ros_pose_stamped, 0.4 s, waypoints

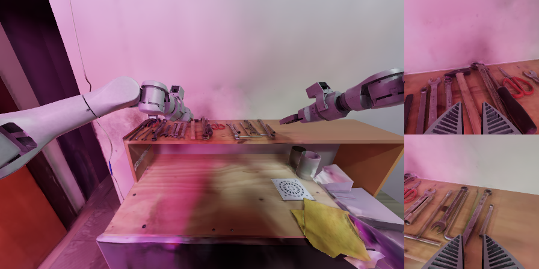R 701 -358 375, 81 22 -55, 26 -96 -1, 27. L 753 97 376, 86 -19 -47, -21 -98 0, 27. Base. Camera 48 18 611, 91 1 -41, 1 -100 -1
right_pose: {position: {x: 0.7011, y: -0.3577, z: 0.3754}, orientation: {x: -0.872, y: -0.115, z: -0.471, w: 0.065}}
right_gripper: {position: 0.0270}
left_pose: {position: {x: 0.7535, y: 0.0968, z: 0.3761}, orientation: {x: 0.854, y: -0.093, z: 0.510, w: 0.053}}
left_gripper: {position: 0.0272}
base: {forward: 0.0000, left: 0.0000, turn_left: 0.000}

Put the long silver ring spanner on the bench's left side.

right_pose: {position: {x: 0.7010, y: -0.3575, z: 0.3755}, orientation: {x: -0.872, y: -0.115, z: -0.471, w: 0.065}}
right_gripper: {position: 0.0274}
left_pose: {position: {x: 0.8547, y: 0.0748, z: 0.4306}, orientation: {x: 0.828, y: -0.025, z: 0.560, w: 0.023}}
left_gripper: {position: 0.0275}
